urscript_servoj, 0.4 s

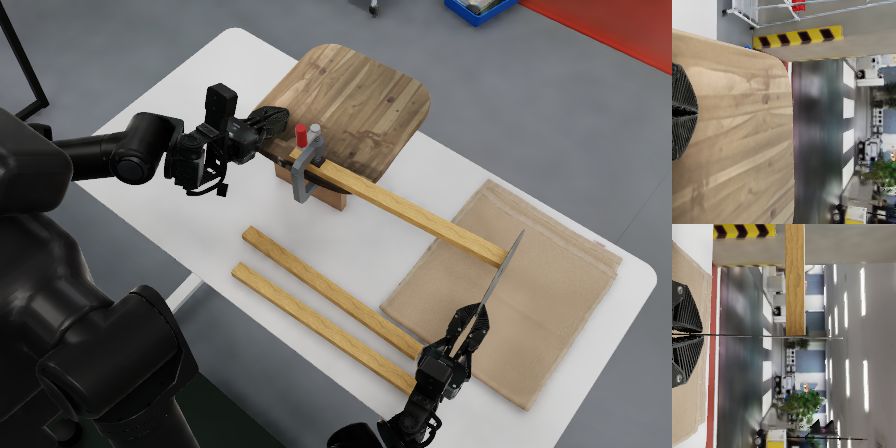R joints 5 -26 -7 -68 -32 -28 25, 516 -446 129, 99 11 2, 11 -99 -1, 2. L joints -28 28 -48 -109 52 23 57, 590 76 210, 94 0 -33, 0 -100 1, 0. Camera -68 -611 1270, 41 35 -84, 64 -77 -1
servoj([0.0922, -0.4499, -0.1255, -1.1782, -0.5537, -0.4887, 0.4304]) # right
rq_move(249) # right
servoj([-0.4938, 0.4908, -0.8443, -1.9008, 0.9100, 0.3952, 0.9999]) # left
rq_move(255) # left

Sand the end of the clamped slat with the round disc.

servoj([0.2183, -0.5237, -0.1847, -1.4636, -0.5998, -0.3293, 0.3443]) # right
rq_move(255) # right
servoj([-0.4943, 0.4921, -0.8445, -1.9035, 0.9203, 0.4066, 1.0021]) # left
